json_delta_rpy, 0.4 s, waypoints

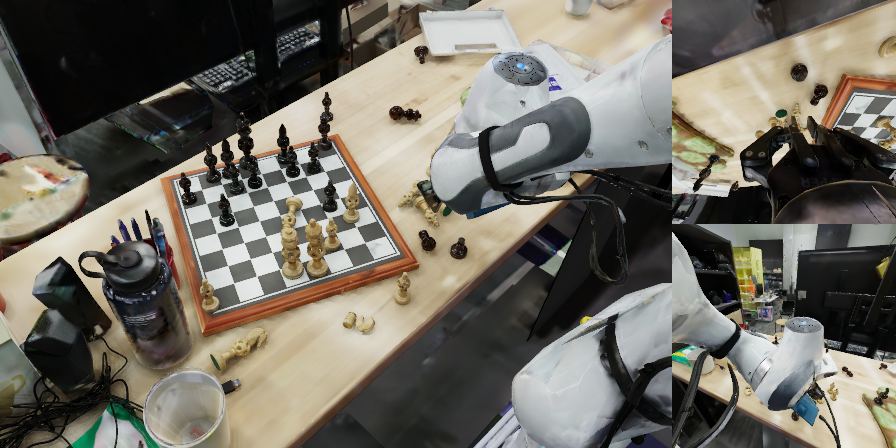R 373 -190 69, 25 -8 -97, 31 95 0, 26. Camera -16 432 798, 49 -46 -74, -69 -73 0

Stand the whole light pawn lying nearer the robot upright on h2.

{"arm": {"position": {"x": -3.1, "y": -2.3, "z": -52.0}, "rotation": {"roll": -0.3, "pitch": 0.0, "yaw": 3.6}}}
